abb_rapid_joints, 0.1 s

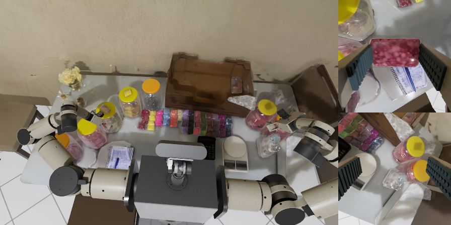R joints 66 42 158 112 104 -81 -157, 335 -437 461, 57 -1 -82, 50 -79 35, 76. L joints -20 38 -25 -117 -110 98 -47, 333 391 252, 21 -26 -94, -43 -89 15, 52. Camera -172 32 1280, 52 2 -86, 8 -100 2
T_ROB_R: MoveAbsJ [65.7,42.1,157.6,112.4,104.0,-81.1,-157.3], vmax, fine, tool0;
T_ROB_R: g_MoveTo 75.6;
T_ROB_L: MoveAbsJ [-20.1,37.7,-24.8,-117.4,-109.8,98.4,-46.8], vmax, fine, tool0;
T_ROB_L: g_MoveTo 52.0;

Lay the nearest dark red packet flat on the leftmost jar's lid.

T_ROB_L: MoveAbsJ [-17.6,30.2,-29.8,-115.3,-109.1,104.3,-39.7], vmax, fine, tool0;
T_ROB_L: g_MoveTo 10.6;
